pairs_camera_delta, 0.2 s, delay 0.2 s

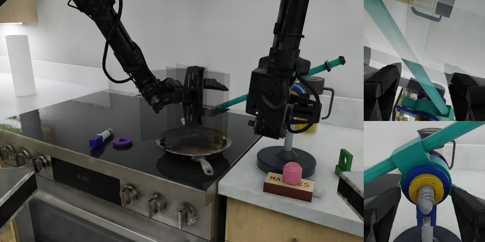R 248 -50 745, 44 -30 85, 90 14 -42, 53. L 110 -56 841, 80 0 61, 3 -100 -3, 45. Camera 397, 0 -94 -33

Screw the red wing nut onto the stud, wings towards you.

R: position x=-11 y=+27 z=-36 rotation rx=-11.0 ry=-3.0 rz=-10.1 grip=+1 | L: position x=+21 y=+11 z=+13 rotation rx=-0.6 ry=+0.5 rz=+0.2 grip=-22
